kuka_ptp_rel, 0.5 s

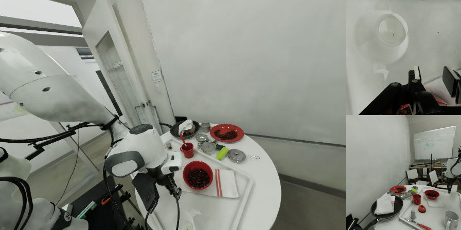R joints -6 14 -19 -150 3 167 -27, 390 -211 126, 2 -8 -100, 0 100 -8, 31. Camera 304 -470 592, 55 74 -38, 71 -66 -25

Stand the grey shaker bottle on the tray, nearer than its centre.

PTP_REL {A1 5.40, A2 1.16, A3 3.20, A4 3.79, A5 0.75, A6 -3.23, A7 7.82}
GRIP(71.5)
